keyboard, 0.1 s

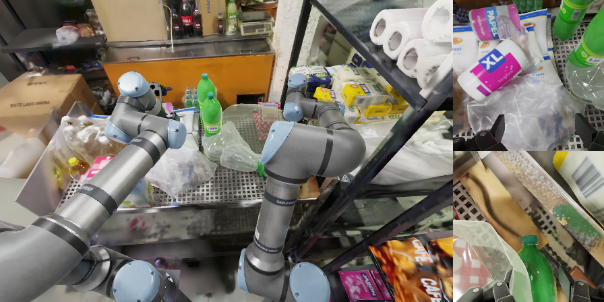R 345 796 845, 20 97 15, 77 -6 -64, 60. L -266 617 668, 0 91 42, 100 0 -1, 87. Camera 940, -1 76 65, 100 2 0

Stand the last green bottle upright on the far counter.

R> x1
